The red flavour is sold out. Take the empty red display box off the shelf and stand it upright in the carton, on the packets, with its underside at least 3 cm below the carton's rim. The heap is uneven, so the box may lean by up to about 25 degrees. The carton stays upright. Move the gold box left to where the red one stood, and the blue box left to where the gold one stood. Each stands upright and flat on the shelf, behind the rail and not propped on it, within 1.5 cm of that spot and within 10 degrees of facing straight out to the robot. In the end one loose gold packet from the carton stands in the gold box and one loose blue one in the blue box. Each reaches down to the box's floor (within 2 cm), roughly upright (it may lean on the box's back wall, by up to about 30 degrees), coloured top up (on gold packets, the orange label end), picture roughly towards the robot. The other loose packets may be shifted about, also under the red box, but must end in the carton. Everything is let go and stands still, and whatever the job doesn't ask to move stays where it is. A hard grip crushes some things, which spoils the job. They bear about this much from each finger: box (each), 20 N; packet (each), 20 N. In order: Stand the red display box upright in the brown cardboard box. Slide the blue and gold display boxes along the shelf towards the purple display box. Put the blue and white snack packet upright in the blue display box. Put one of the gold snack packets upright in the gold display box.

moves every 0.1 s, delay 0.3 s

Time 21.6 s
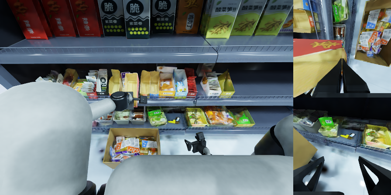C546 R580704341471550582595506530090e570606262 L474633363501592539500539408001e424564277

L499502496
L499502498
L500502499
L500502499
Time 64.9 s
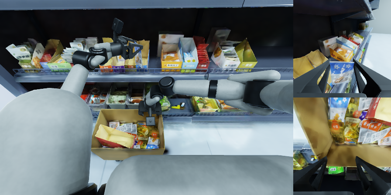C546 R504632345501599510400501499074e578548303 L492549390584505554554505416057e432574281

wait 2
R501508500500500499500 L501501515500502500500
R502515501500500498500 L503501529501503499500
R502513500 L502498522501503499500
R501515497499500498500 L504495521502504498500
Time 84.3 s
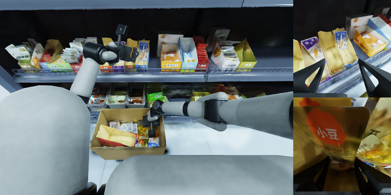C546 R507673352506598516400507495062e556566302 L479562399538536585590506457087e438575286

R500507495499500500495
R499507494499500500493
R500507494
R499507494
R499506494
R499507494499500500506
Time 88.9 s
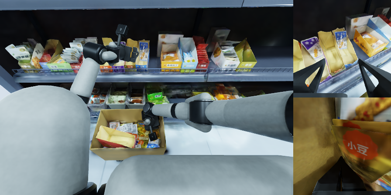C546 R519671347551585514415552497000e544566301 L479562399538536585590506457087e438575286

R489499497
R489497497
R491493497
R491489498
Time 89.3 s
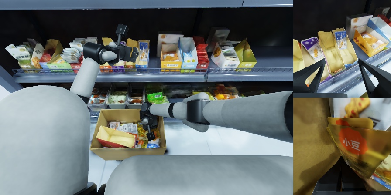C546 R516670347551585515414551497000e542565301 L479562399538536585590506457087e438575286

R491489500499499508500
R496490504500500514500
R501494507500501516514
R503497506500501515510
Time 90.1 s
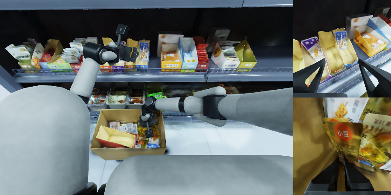C546 R508664347528595513404529494015e555562303 L479562399538536585590506457087e438575286

R497501501499499512532
R498501501499499512521
R499501502500499507512
R502502502
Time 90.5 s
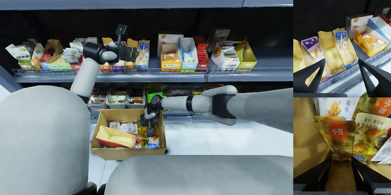C546 R506663347511599512401512492051e561561303 L479562399538536585590506457087e438575286

R501502501
hold
hold
hold
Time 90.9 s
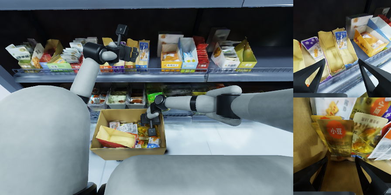C546 R505663347501599511400502492072e564561303 L479562399538536585590506457087e438575286

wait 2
R502508505503499505505
R503513508506498508505
R506512506505499506500
R506512500
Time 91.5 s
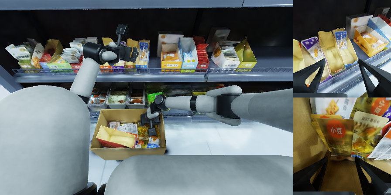C546 R504663348499599512400500490072e564561303 L479562399538536585590506457087e438575286

R507513499
R508515499
R508515499
R507511499
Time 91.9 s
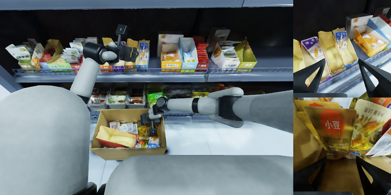C546 R503665350490598518401493487075e566562302 L479562399538536585590506457087e438575286

R506510499
R506512499
R506511499
R506510499
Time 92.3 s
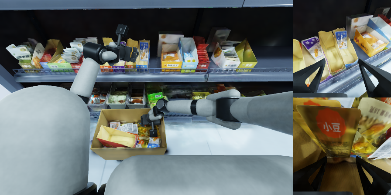C546 R504668350491598518401493488075e564564302 L479562399538536585590506457087e438575286

R506511499
R506510499
R506507499
R505506499
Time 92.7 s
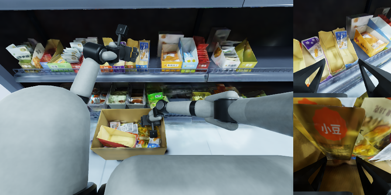C546 R504670351491598518401493488076e563565302 L479562399538536585590506457087e438575286

R505506499
R506506499
R505505499
R505504499
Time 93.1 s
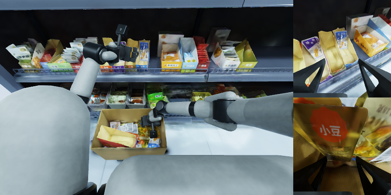C546 R504671351491598518401493488076e562565301 L479562399538536585590506457087e438575286

R505504499
R504504499
R504504499
R504503499
R503502500
R502502500
R502502500
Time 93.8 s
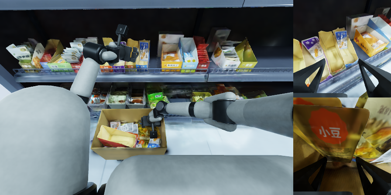C546 R504671350491598518401493489076e562566301 L479562399538536585590506457087e438575286

R502501500
R502501500
R502502500
R501501501
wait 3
R501501501500501499495
R501501501500501500495
R499500501500500500492
R497500500500500501492
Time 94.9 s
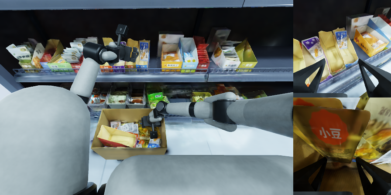C546 R505672350492598518401494489074e562566301 L479562399538536585590506457087e438575286

R496500500500500501494
R494499499
R494499499
R494499499
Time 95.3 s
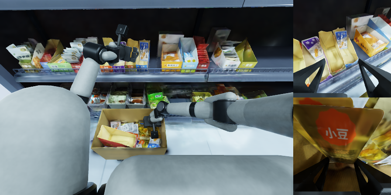C546 R507672350493598518401495489062e563566301 L479562399538536585590506457087e438575286

R494499499
R495499499500499501495
R496500500500499501495
R497500500500500501494
R497500500
R497500500
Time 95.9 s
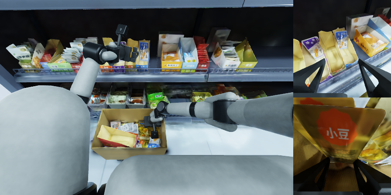C546 R507672350493598518401495489059e563566301 L479562399538536585590506457087e438575286

R498500500
R498500500500500500506
R498500500
hold
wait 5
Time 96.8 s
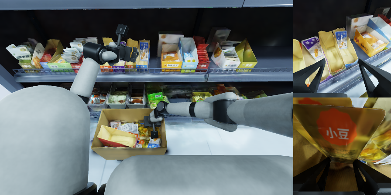C546 R506672350493598518401495489057e562566301 L479562399538536585590506457087e438575286

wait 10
R500497499
R500493499
R500487497
R506485500
R507483500
R505481498
R505489499
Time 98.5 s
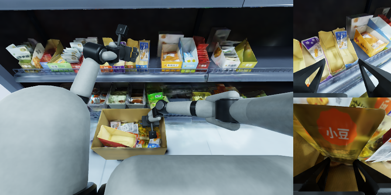C546 R503668348491598516401493489057e565564302 L479562399538536585590506457087e438575286

R507498502
R508504502
R507504501
R507504501
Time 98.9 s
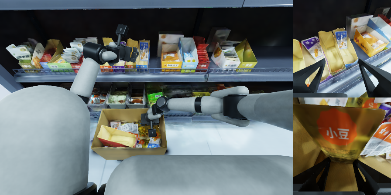C546 R502661347491598517401493488057e569560302 L479562399538536585590506457087e438575286

R507503501
R505503501
R503502502
R501501502
hold
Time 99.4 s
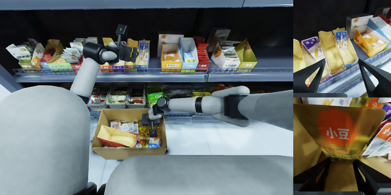C546 R504662347492598517401494489057e569560302 L479562399538536585590506457087e438575286

hold
hold
R497493496496503495500 L496504497503508500500
R495485492492507490500 L491507493506515500500
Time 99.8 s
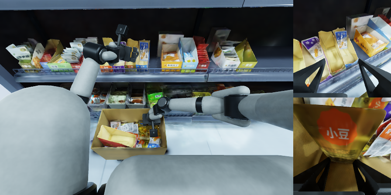C546 R505662348493598517401494489057e569560302 L479562399538536585590506457087e437575285

R491474491490509493500 L483513491507517500500
R490469491491509498500 L484515490507517501500
R497468491491509505500 L485515490506518501496
R504470493491511510500 L485515490506518500500
R509469495492512512500 L486513489506517500495
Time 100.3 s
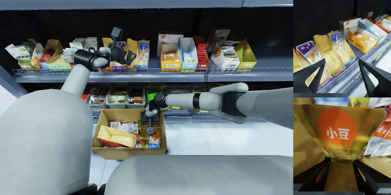C546 R503655344503600506400503500057e568558303 L477563396556527579580510440087e430574279

R508468493492512513500 L489513488506517500500
R504466492492511514500 L492515483507516500500
R504465493492512514500 L492516478507515499500
R503472496493510511500 L499519471504511498500
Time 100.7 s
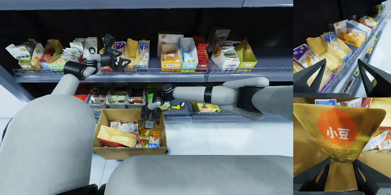C546 R503644341492600495401493512057e576553303 L473566393572521566564515425082e426574274

R502479498495508509500 L503519468502506497500
R499482499495508509500 L508518465501505497500
R498487499497505507500 L505513476501503498500
R499491502496506506500 L505514477501503499500
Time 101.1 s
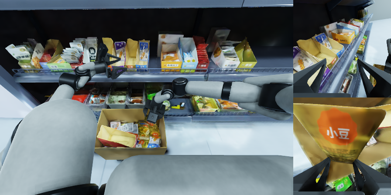C546 R504629337473595486407478529057e587548299 L470572383585514551548522415081e424577268

R497491500494507507500 L509513471502504498500
R496489501493508508500 L511514465502504497500
R497494500495506506500 L507515475500503498500
R498496500495506505500 L507514476500503498500
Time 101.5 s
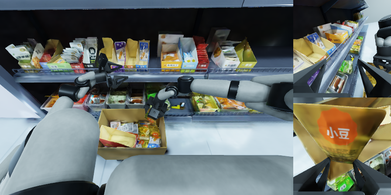C546 R504624337464592483412472538057e591547297 L473577372587510548545523413081e424581259

R496494501493507506500 L508511471502504498500
R496493502492508506500 L511514464502505497500
R498497501494506504500 L507515475500503498500
R500500502494506504500 L507512476501503498500
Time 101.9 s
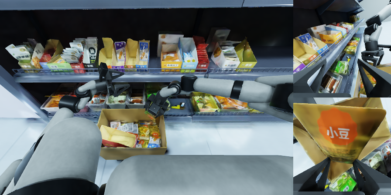C546 R504621338456587479417470547057e592547296 L476581362589507544542523412081e425585250

R499499503492507505500 L509510471503504498500
R499498504491508505500 L511514465502504497500
R500500501494506503500 L507514476500502498500
R500500501495505503500 L506510478501502498500
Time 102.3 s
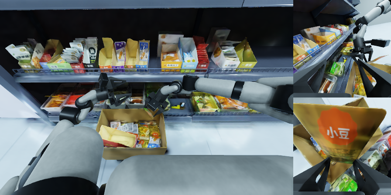C546 R502618339448582476424468556057e593548296 L479585351592503540538525411081e426588241

R499499502494506504500 L506507477502503498500
R498499503494506504500 L507509476502503498500
R499501503495505503500 L505510481501502498500
R500502502496504502500 L504506485
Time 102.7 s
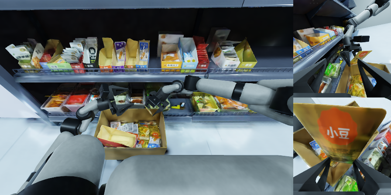C546 R501616340442577474430470564057e593550295 L482589340593501536535525410081e428589232

R499501501497503502500 L503505488501502499500
R498499503494506504500 L502503493
R497497505491508506500 L501502498
R498499505491508505500 Le496497500
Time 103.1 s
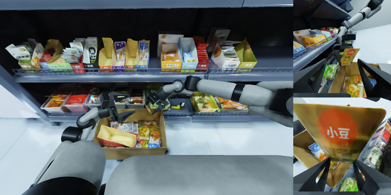C546 R501616340438574473435471570057e594551295 L484592333594498534533525409081e431590227

R498499503491508505500 Le495497500
R496498503490508506500
R497498504491508506500
R499501503495505503500
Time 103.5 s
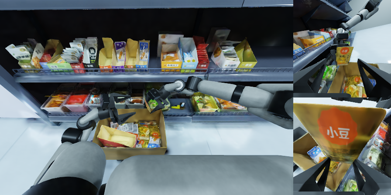C546 R500614342431566472444474578057e594553295 L485592332595498532532526409081e431590226

R499502499498502501500
hold
hold
hold
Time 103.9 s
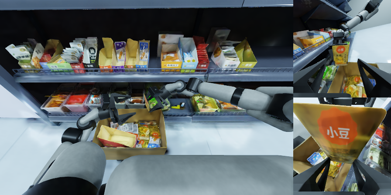C546 R499613343425560472451479584057e594555294 L485592332595498532531526409081e430590226

hold
L513500506
L525498511500499500500
L525497512
L520494511502499501495
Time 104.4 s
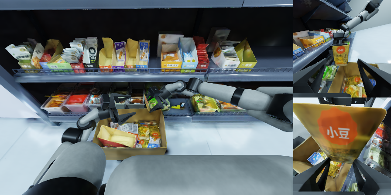C546 R499613343425560472451479585057e594555294 L486592332595497532532526409081e430590227

L517497510501499500495
L515497508
L511497507
L507498505e496498507
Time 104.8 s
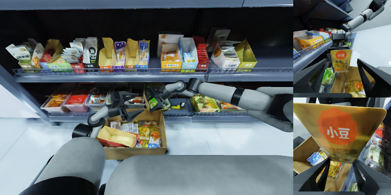C546 R499613343425560472452479585057e594555294 L495592336594497533533525409077e430590231

L506499504501500501495e495497506
L507499503501500501495
L507499503
L507500504
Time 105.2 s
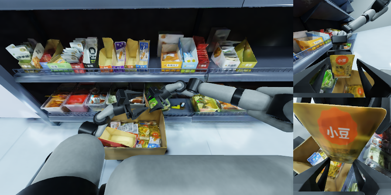C546 R499613343425560472452479585057e594555294 L499591338594496534534525409075e430591234

L507499504
L505499504
L502500503e496498504
L500500502e495497503
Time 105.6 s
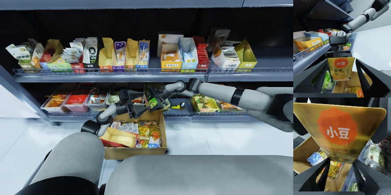C546 R499613343425560472452479585057e594555294 L502591338594496533533525409071e430591235

L500500501501500501495
L500499501501500501495
L500499501501500501492
L500500501500500500495
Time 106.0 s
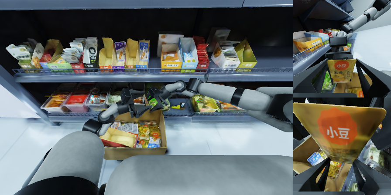C546 R499613343425560472452479585057e594555294 L503591339594496534534525409070e429590236

hold
hold
hold
hold
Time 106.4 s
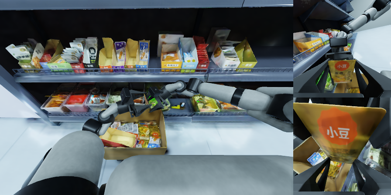C546 R499613343425560472452479585057e594555294 L503591339594496534534526410061e429590237

L500501500500500500495
L500501500500500500495
L500501500500500500495
hold
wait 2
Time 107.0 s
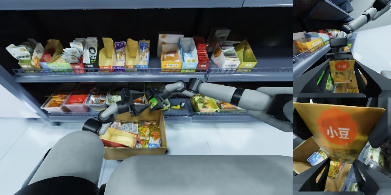C546 R499613343425560472452479585057e594555294 L503591339594496534534526410058e429590237

L500501500500500500506
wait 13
R500501500500500500528
R500501500500500500528
R500501500500500500518
hold
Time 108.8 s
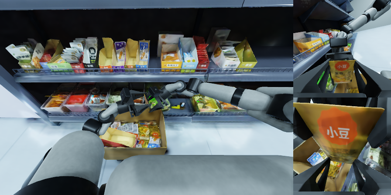C546 R499613343425560472452479585061e594555294 L503591339594496534534526410057e429590237

hold
hold
hold
R511492505
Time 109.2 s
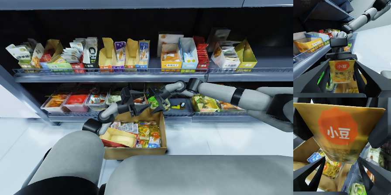C546 R499613343425560472452479585083e595554294 L503591339594496534534526410057e429590237

R523483509
R527482511
R528495513 L489499497
R527509510 L478497494
R519512507 L475491504498499500500e486487498
R509510500 L481487514495498500500e486487508
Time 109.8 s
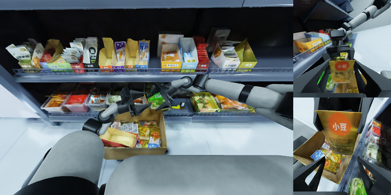C546 R506608346424559473453479586083e597552292 L502590339594496534534526410057e429590237

R500503498 L480483523495497501500
R499501498 L486486517497497500500
R499501499 L487489517497497499500
L483486522495496499500
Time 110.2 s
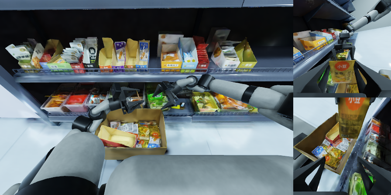C546 R513610349424559473454479586083e598552292 L494586342593497536536522409057e425586237

L479481528495496500500
L486484520498497501500
L486487519497497500500
L483485522495496499500
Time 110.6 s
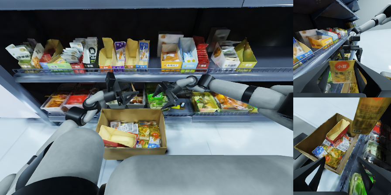C546 R513610349424559473453479586083e598552292 L487580350592499540540517410057e422583242

L479481527495496500500e491485520
L486484519498497500500e492487515
L486486519497497500500
L484486522495497499500
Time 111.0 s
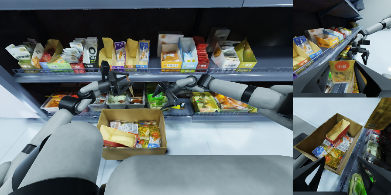C546 R512610349425560473453479586083e598552292 L481574359590501544544511411057e420580248

L479482527495496500500
L487483518497498500500
L488486518496498500500
L485486522495497499500
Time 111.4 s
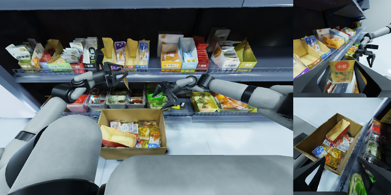C546 R512610349425560472453479586083e598552292 L474568368587504548548506413057e418574254

L480481526495496499500
L487482518498497500500
L496482520499497500500
L501484525498497500500
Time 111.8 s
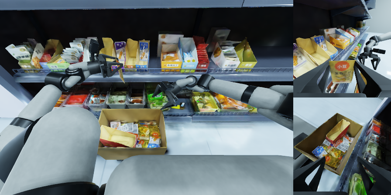C546 R512610349425560472452479586083e598552292 L468563376585507552552501415057e417569261

L500480529498496500500
L500481518
L509489510503498500500
L517500506503499500500
